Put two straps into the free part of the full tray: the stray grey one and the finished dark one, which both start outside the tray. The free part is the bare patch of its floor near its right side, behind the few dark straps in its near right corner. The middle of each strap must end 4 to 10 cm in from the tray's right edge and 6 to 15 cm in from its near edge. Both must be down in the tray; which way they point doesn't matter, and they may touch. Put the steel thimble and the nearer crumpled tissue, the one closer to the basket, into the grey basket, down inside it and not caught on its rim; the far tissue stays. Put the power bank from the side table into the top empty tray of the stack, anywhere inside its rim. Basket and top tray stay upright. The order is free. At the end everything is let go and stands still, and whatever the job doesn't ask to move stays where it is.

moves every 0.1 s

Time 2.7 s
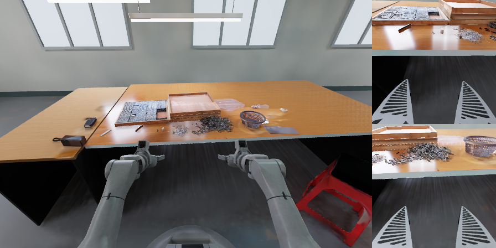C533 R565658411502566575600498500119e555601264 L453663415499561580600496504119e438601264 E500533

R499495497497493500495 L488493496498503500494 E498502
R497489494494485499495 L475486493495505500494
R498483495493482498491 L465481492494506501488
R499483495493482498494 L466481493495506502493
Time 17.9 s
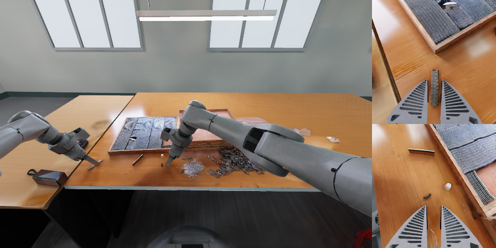C532 R475652393469594516536497593031e545566310 L379658395519591537588501452031e391541295 E500533

R498476504
R493476510502505503500
R491485513503511505500
R489496511503515506500
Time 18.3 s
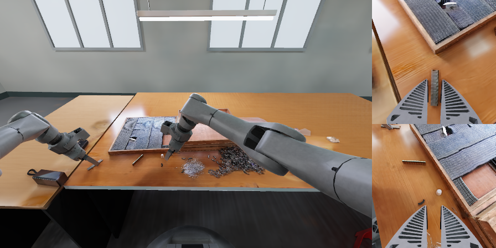C532 R474644399468592523546494588031e544566310 L379658395519591537588501452031e391541295 E500533

R486500507502515507500
R484502506502515507500
R484504508502515507500
R484507507502513506500
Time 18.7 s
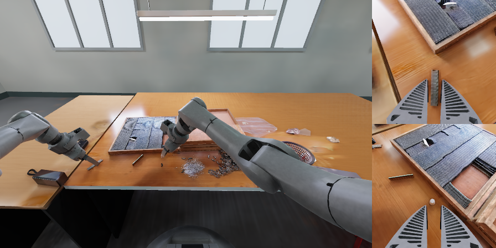C532 R470644404466588535565495576031e538570304 L379658395519591537588501452031e391541295 E500533

R485508506502511506500
R489506503501507504500
R491507501500502502500
R494507503
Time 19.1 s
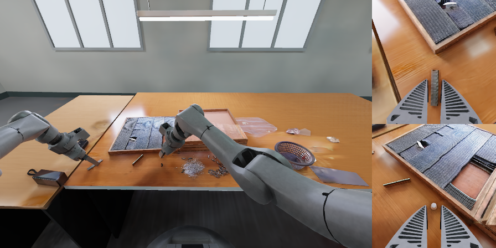C532 R467648405466586538571497570031e534572300 L379658395519591537588501452031e391541295 E500533

R496506505
R496502506
R496501505
R496501505e503498504
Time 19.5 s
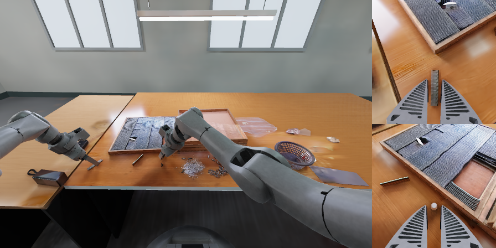C532 R466651405466586538571497570031e533571301 L379658395519591537588501452031e391541295 E500533

R497501505e504497505
R499500507
R498500506
R500500500 B500500500
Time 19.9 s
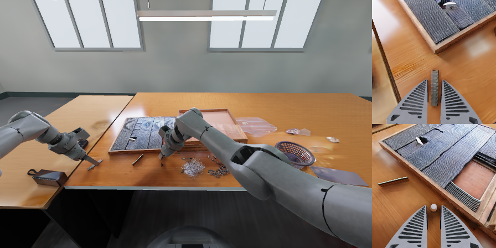C532 R466652406466586538571497570031e533571301 L379658395519591537588501452031e391541295 E500533

R500500500
R501499501
R501497501
R500497500
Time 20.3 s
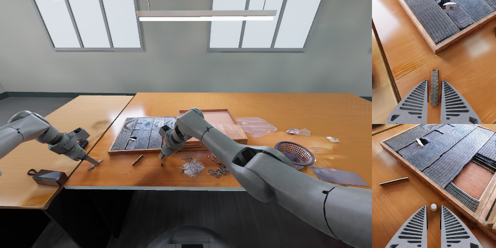C532 R467651406466586539571497570031e534572301 L379658395519591537588501452031e391541295 E500533

hold
hold
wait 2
R497498503
R495497505
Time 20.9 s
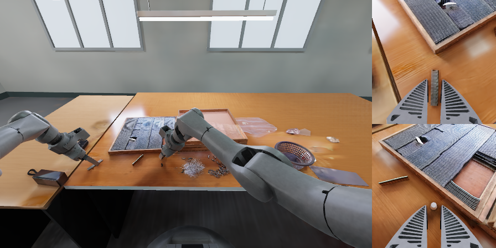C532 R467652406466586538571497570031e534571301 L379658395519591537588501452031e391541295 E500533

R494495506501500500495 L500500500500501500495
R495494505501500501495 L500500500500501500495
R497496504501500501489 L500500499500500500489
R498496504501500501489 L501500499500500500489
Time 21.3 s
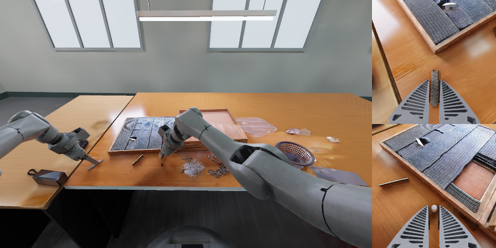C532 R466651406466586538571497570019e533570302 L379658396519591537587502451019e391541295 E500533

R498497503501500500489 L500501499500500500489
R498497503501500500492 L500501500500500500492
R498498502500500501493 L500501500500500500493
R500498502500500500494 L500500500500500500494
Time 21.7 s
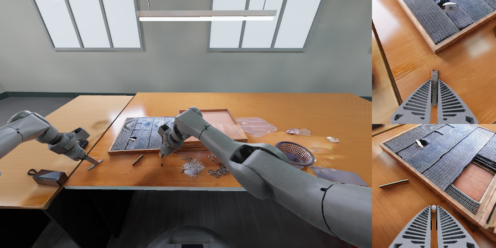C532 R465650407466586539571497570012e533570302 L378658395519591537587502451012e391541295 E500533

R500499501500500500495 L500500500500500500495
R500500500500500500495 L500501500500500500495
R500497499500500500505 L500497500500500500505
R500493499 L500492500
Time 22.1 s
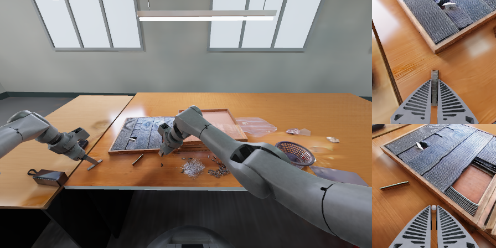C532 R465649408466585539571496570012e533570302 L378658395519591537587502451012e390540294 E500533

R501484499 L500483500
R501475499 L500476500
R500467500 L500472501
R500466500 L500470502
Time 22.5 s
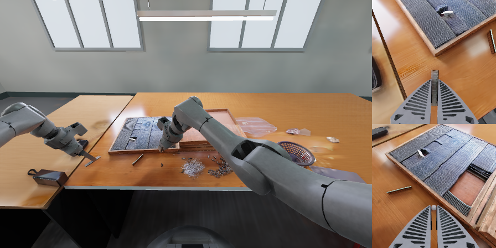C532 R465639408466586539571496570012e534568304 L378650395519591537587502451012e388537292 E500533

R500475500e506492510 L501481502
R500484499e507493509 L500491501
R504490502 L501497500
R502492500 L501498501e501494503
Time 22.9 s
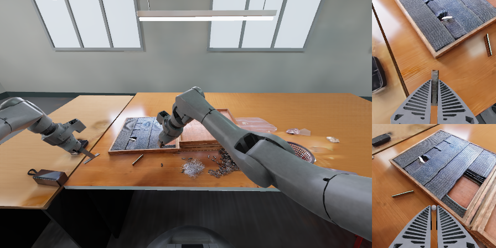C532 R465632408466585539571496570012e535566306 L379647395519591537587502451012e387536291 E500533

R500494499 Le501494504
R500494498 L498495504
R500494499
R499494499 L500502498
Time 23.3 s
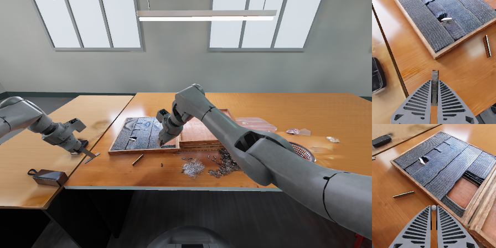C532 R466630408466585539571496570012e535565307 L378646395519591538587502451012e387535291 E500533

R499495499
R499497498e505497505
R499498498e505497504
R503499502
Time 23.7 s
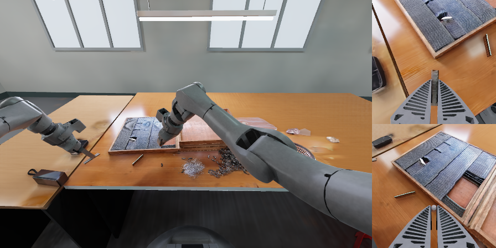C532 R465629407466586539571497570012e536564308 L378646395519591537587502451012e387534291 E500533

hold
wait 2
R500499502e501499502
R502496508502499499500e504498504
R506492516505497498500e509497506
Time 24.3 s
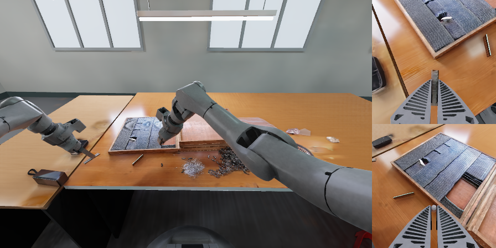C532 R466628409466585540570495571012e538564309 L378646395519591537587502451012e387534291 E500533

R509487523508495497500e515496509
R515483530510494496500e521494512
R520480535511493496500e526490515
R526479537512492494500e531487516
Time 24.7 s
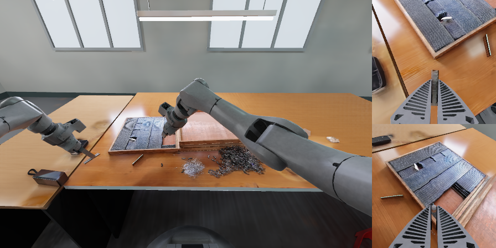C532 R471622419467581548562481576012e546561313 L379646395519591537587502451012e387534291 E500533

R533480538512491493500e536484517
R542481538511490492500e541480517
R553484536509491491500e545476515
R564486533507491490500e549472513
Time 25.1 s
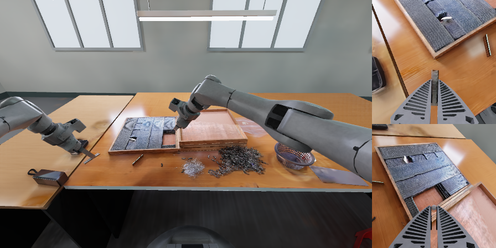C532 R487619431469579553547464581012e562554319 L379646395519591537587502451012e387534291 E500533

R576488529506491489500e552469509
R589490523503492489500e556467504
R599493514500494490500e558466498
R607493506498496492500e559465491
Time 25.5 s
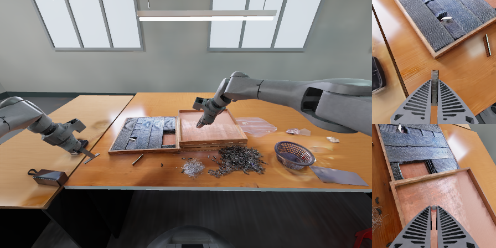C532 R521620436476583550531457585012e584542319 L379646395519591537587502451012e387534291 E500533

R613494495496498493500e559465484
R614494483495499495500e557466477
R611494471493500498500e554469471
R605495460492501501500e550472466
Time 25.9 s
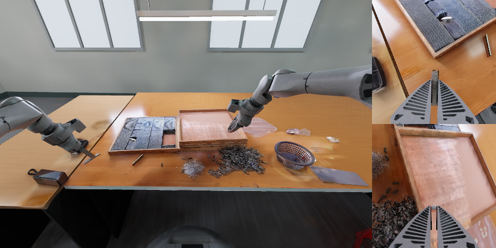C532 R566622425480589540526465590012e605530310 L379646395519591537587502451012e387534291 E500533

R595495452492502503500e545476462
R582495445492503505500e540481460
R567497441492503507500e534486459
R553499439493503509500e529491459
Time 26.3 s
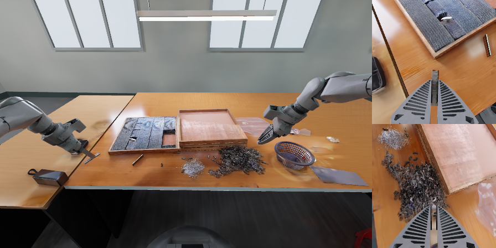C532 R597624400475593529531479593012e620523294 L379646395519591537587502451012e387534291 E500533

R539500441494502510500e524495460
R527500445495502511500e519499464
R517500451496502511500e514501468
R510501458496501509500e511502473
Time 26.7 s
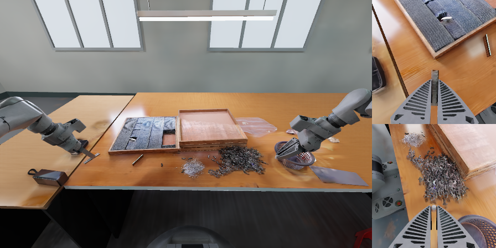C532 R608626378463590522535492593012e628522280 L379646395519591537587502451012e387534291 E500533

R504500467497501508500e507503479
R502500476499501506500e505503484
R501500486500500504500e503502489
R498498496e501501497
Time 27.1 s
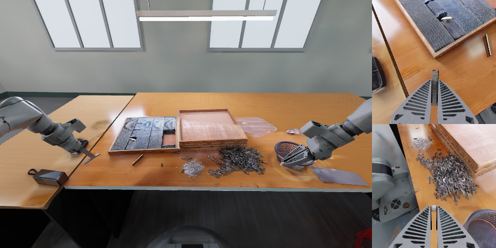C532 R609626369457588520536496593012e630523274 L379646395519591537587502451012e387534291 E500533

hold
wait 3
B503496502
B505492503
B508488504
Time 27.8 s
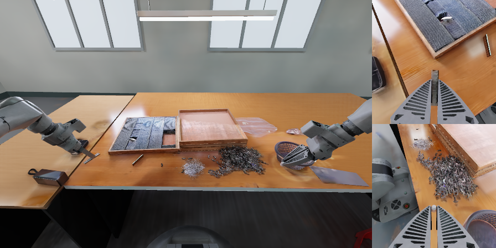C532 R609626369457588520536496593012e630523275 L379646395519591537587502451012e388534291 E500533

B510484505
B512482505
B512481505
B513481505
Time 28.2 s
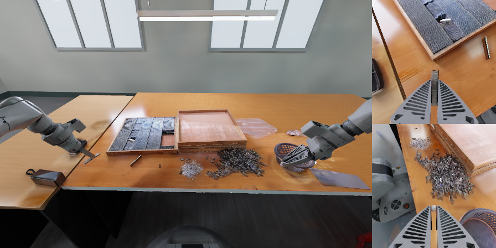C533 R610625371456588520535496594012e632522277 L380645395519591538588502452012e389533291 E500533

B512481505
B512481506
B512481506
B512482505
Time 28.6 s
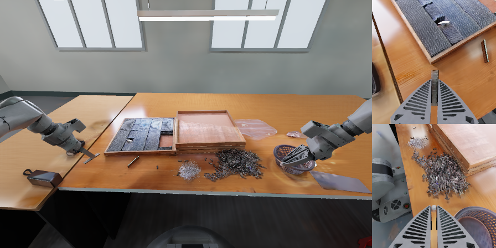C533 R611628368456588520535496594012e633525274 L381648393519591538588502452012e390536289 E500533

B513482505
B513482505
B513481505
B512481506
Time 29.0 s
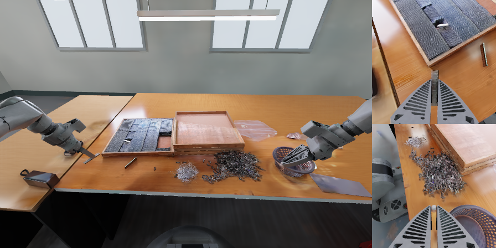C532 R611628370456588520535496594012e632525275 L380648394519591538588502452012e390536290 E500533

B512481506
B512481506
B512481505
B512481505
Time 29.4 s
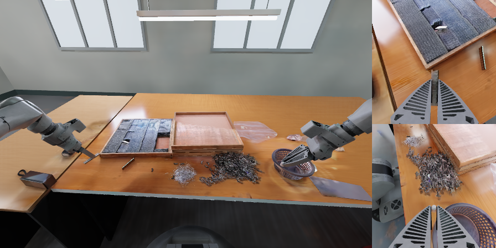C532 R611630371456588520535496593012e633527277 L381649396519591538587502452012e390538292 E500533

B512481505
B513481505
B513481505
B513481506
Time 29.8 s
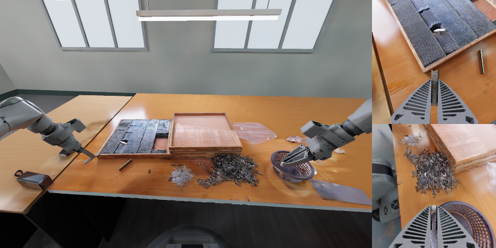C533 R610631370456588520535496594012e631528275 L379650395519591538587502452012e388539291 E500533

B512481506
B512482505
B512482505
B512482505
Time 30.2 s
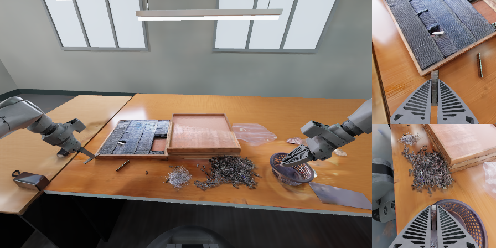C533 R609629376456588519534496594012e631526281 L378648398519591538588502452012e389537294 E500533

B512481505
B512481506
B512481506
B512481505
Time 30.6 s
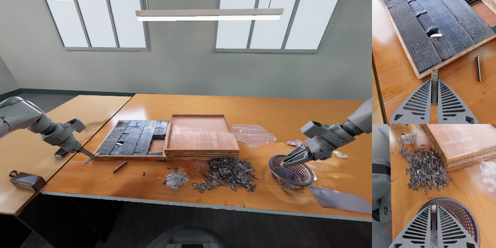C533 R609628370456588520535496594012e631525275 L379648394519591538588502452012e388536290 E500533

B513481505
B513481505
B513481505
B512481506
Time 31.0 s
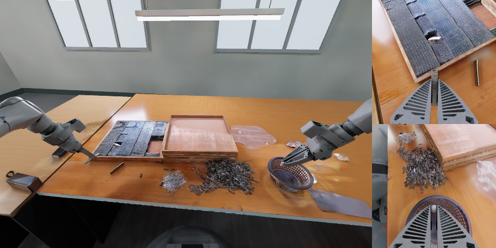C533 R608630369456588520535496593012e630527274 L378649394519591538587502451012e387538290 E500533

B512481506
B512481506
B509486504
B507490502
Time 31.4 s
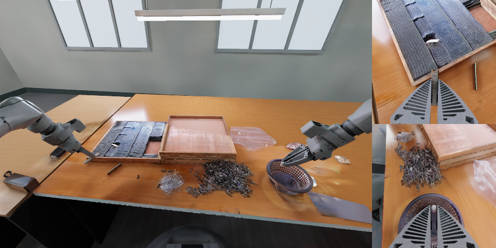C533 R611630371456588520535496593012e633527276 L381650396519591538587502451012e390538292 E500533

B504494501
hold
hold
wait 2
L501500502e502500503
